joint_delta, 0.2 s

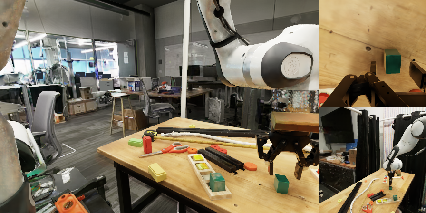R joints -14 29 -6 -119 6 148 -54, 555 -202 49, 0 0 -100, -49 87 0, 50. Camera 61 -304 315, 63 75 -20, 76 -65 -3

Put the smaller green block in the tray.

R502496498496498496503501
